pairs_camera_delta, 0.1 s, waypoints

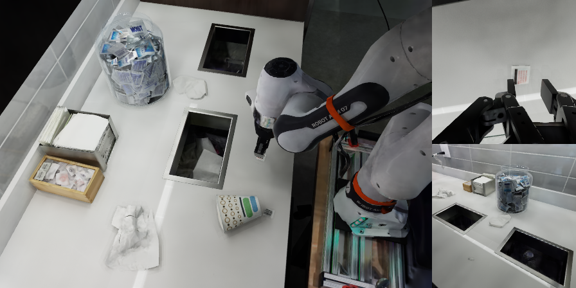R 141 18 1013, 0 54 84, -36 78 -51, 35. Camera 905, 0 -55 -84

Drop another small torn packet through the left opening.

position x=+1 y=+10 z=+19 rotation rx=-0.2 ry=+0.4 rz=-0.1 grip=-1
